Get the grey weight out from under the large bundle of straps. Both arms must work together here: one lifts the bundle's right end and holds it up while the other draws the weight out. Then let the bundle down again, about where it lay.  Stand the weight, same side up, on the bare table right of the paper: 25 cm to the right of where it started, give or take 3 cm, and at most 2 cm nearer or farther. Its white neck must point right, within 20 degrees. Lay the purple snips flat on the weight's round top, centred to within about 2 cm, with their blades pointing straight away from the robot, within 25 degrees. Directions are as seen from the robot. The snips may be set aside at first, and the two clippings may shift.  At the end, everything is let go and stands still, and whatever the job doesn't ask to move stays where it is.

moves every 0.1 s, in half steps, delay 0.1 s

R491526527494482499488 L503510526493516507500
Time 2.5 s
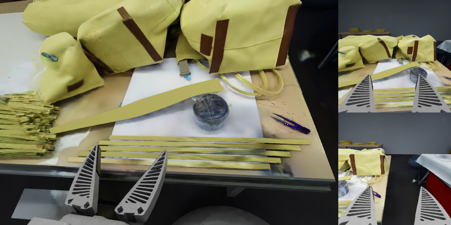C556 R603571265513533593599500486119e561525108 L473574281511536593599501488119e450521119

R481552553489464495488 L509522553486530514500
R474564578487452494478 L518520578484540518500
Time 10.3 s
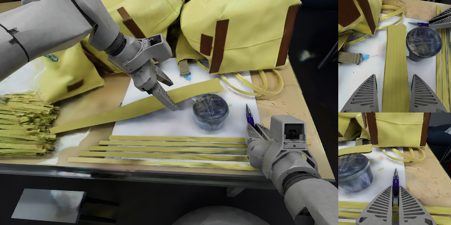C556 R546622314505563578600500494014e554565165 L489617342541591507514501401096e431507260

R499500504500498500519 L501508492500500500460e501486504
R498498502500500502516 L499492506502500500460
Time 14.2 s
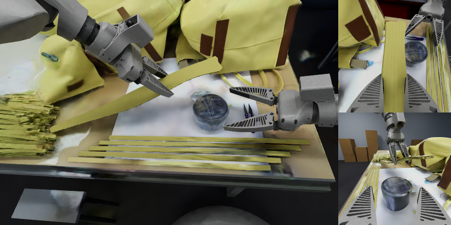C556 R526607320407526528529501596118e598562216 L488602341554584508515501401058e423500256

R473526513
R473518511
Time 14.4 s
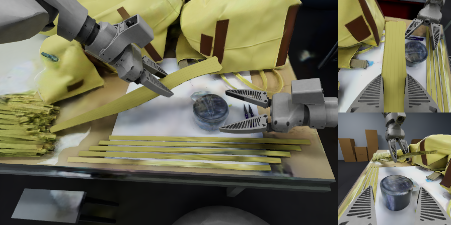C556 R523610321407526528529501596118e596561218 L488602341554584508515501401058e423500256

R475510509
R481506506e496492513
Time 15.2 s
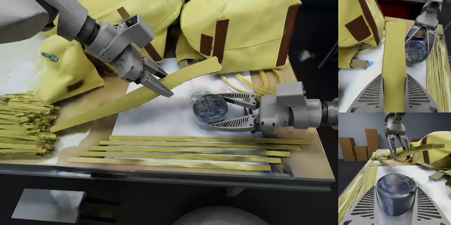C556 R518614323407526528528500596100e592559223 L488602341554584508515501401058e423500256

R500494500500500500460
R500496502500500502460
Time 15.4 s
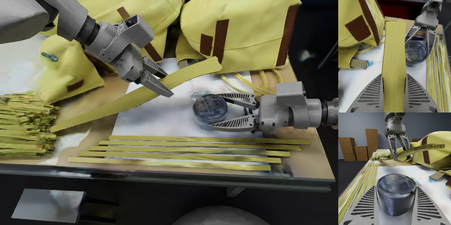C556 R518614323407526527528500596099e592559223 L488602341554584508515501401058e423500256

R500496502500502502460
R500496502e503502496
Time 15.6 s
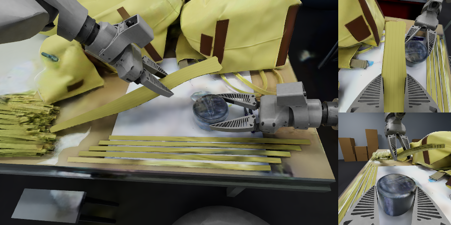C556 R518613323407526527528500596099e592559222 L488602341554584508515501401058e423500256

hold
hold
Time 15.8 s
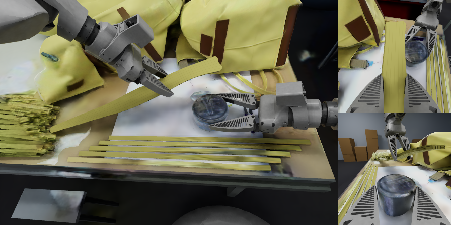C556 R518613323407526528529500596099e592559222 L488602341554584508515501401058e423500256

hold
hold
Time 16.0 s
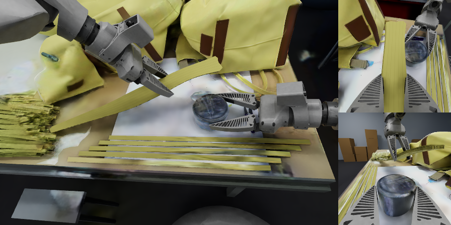C556 R518613323407526528529500596099e593559222 L488602341554584508515501401058e423500256

hold
R500488500
R500474500
R506466499500506500490
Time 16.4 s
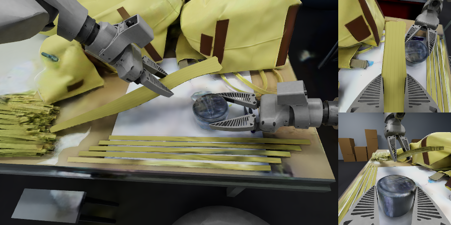C556 R518612323407526528529500596099e594560220 L488602341554584508515501401058e423500256

R514464498500512500490
R529472490500526502490
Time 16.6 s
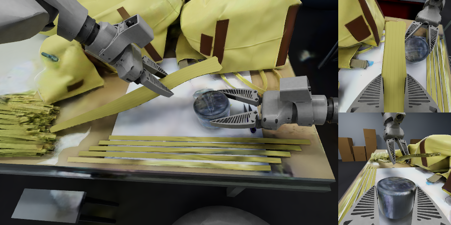C556 R519608324409526531532500595099e597562216 L488602341554584508515501401058e423500256

R543482486500540502490
R553498475498550500490
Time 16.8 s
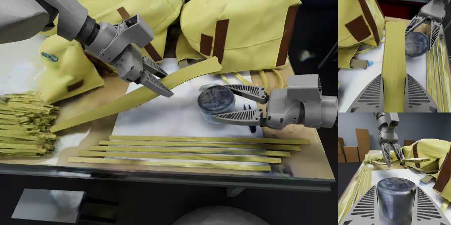C556 R523604325413525542543498590099e602565206 L488602341554584508515501401058e423500256

R554508467496556501490 Le503488506
R556510465496558502490 Le503486506
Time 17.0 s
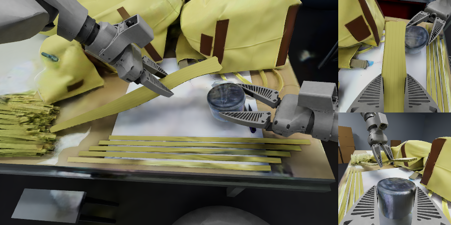C556 R530603325423526559561498580099e605568191 L488603340554584508514500401058e423499256

R552510465497556504490 L501488508
R553510469498558502490 L500498502
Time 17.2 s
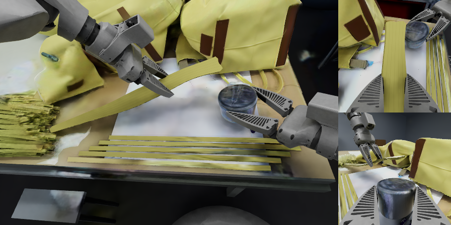C556 R537604323438526574576499565099e604569177 L488602341554584508514501401058e423498256

R551502473498558502490 L499504496
R552498477498558502490 L500504498
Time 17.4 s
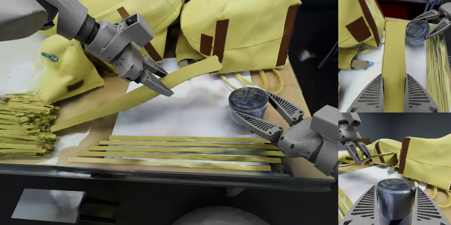C556 R544605322455526586588499547099e599570165 L488602341554584509514501401058e423498256

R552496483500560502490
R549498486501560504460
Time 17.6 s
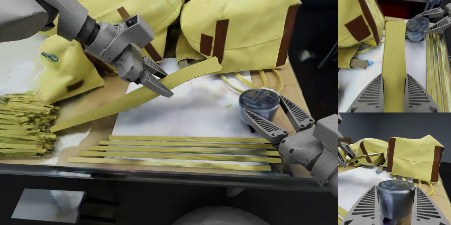C556 R551604321475525593597498526082e590569158 L488602341554584508514501401058e423498256

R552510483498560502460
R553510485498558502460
